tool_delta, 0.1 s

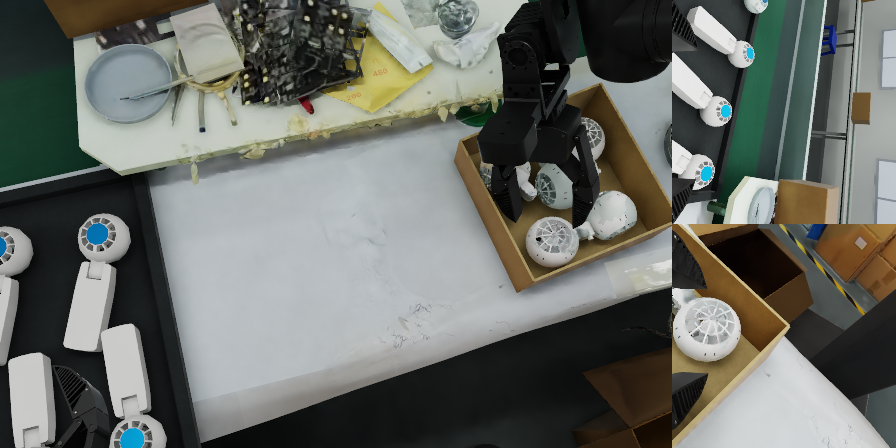R 256 826 276, 24 77 -59, -84 47 27, 67. L -308 689 65, -47 30 83, 87 -2 50, 94. Camera 889, 0 95 31, 100 0 0

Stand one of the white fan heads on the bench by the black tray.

R500499516500500500501
